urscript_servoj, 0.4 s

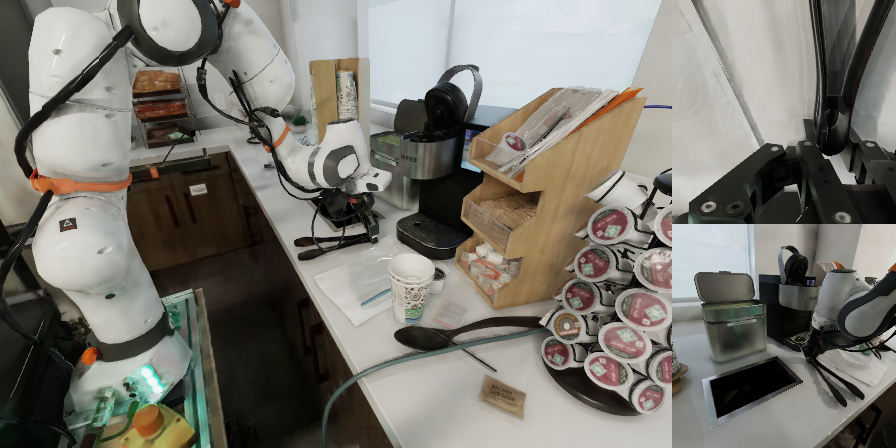R joints 9 19 2 -128 -16 159 37, 585 113 14, 22 -5 -98, 21 98 0, 19. Camera 186 -560 496, 34 80 -48, 90 -42 -6
servoj([0.1617, 0.3335, 0.0277, -2.2370, -0.2863, 2.7789, 0.6460])
rq_move(198)

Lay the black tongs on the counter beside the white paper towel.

servoj([0.1621, 0.3301, 0.0278, -2.2393, -0.2863, 2.7781, 0.6466])
rq_move(99)
